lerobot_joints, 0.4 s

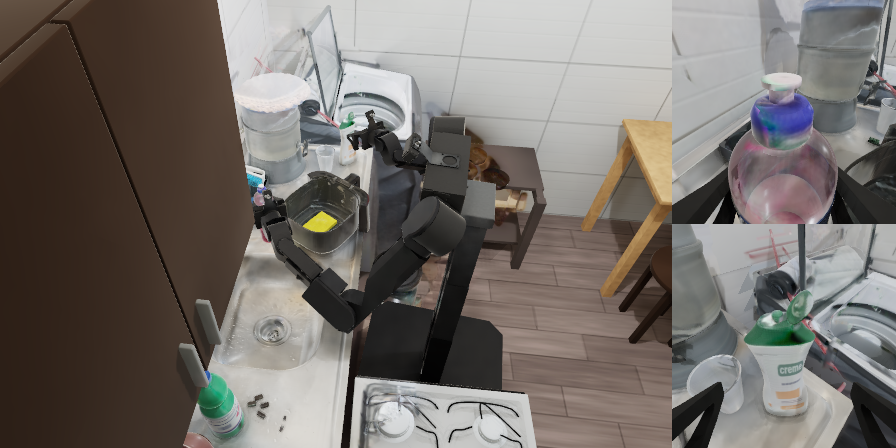R joints 8 36 5 -129 4 -60 64, 439 -433 325, 72 -62 -30, -65 -76 0, 99. L joints 35 -18 -26 86 42 -27 -31, 660 31 342, 58 -81 -13, -81 -58 1, 61. Torso joints 12. Base. Camera 155 1114 1470, 16 -67 -73, -97 -24 0
{"right_j1.pos": 8.1, "right_j2.pos": 36.4, "right_j3.pos": 5.2, "right_j4.pos": -129.5, "right_j5.pos": 4.1, "right_j6.pos": -60.3, "right_j7.pos": 63.6, "right_grip.pos": 99, "left_j1.pos": 35.0, "left_j2.pos": -18.1, "left_j3.pos": -25.9, "left_j4.pos": 86.0, "left_j5.pos": 42.3, "left_j6.pos": -27.4, "left_j7.pos": -30.7, "left_grip.pos": 61, "t1.pos": 11.8, "forward.pos": 0.0, "left.pos": 0.0, "turn_left.pos": 0.0}

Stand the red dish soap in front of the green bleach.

{"right_j1.pos": 8.1, "right_j2.pos": 36.4, "right_j3.pos": 5.2, "right_j4.pos": -129.5, "right_j5.pos": 4.1, "right_j6.pos": -60.3, "right_j7.pos": 63.6, "right_grip.pos": 99, "left_j1.pos": 33.9, "left_j2.pos": -21.6, "left_j3.pos": -23.7, "left_j4.pos": 88.4, "left_j5.pos": 45.6, "left_j6.pos": -29.3, "left_j7.pos": -30.8, "left_grip.pos": 20, "t1.pos": 11.8, "forward.pos": 0.0, "left.pos": 0.0, "turn_left.pos": 0.0}
